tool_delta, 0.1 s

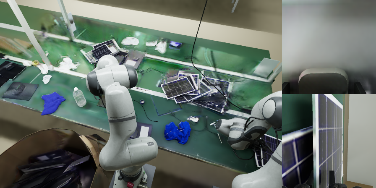R 777 1093 403, 88 37 -28, 36 -93 -11, 20. L -245 1126 849, -1 100 0, 96 1 -29, 85. Camera 1135, 0 79 61, 100 0 0

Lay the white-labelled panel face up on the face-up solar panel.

R499493472508501500501 L501501497499500500459
